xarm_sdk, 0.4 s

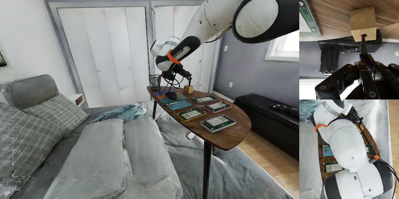R 706 -31 107, -3 -75 -66, 100 -2 -2, 11. Camera 38 468 327, 87 -26 -42, -31 -95 -5
arm.set_servo_cartesian([706.4, -30.8, 106.8, -178.3, 48.7, 89.9])
arm.set_gripper_position(101)

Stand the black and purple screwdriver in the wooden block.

arm.set_servo_cartesian([708.7, -30.0, 100.5, -179.3, 47.6, 90.1])
arm.set_gripper_position(0)
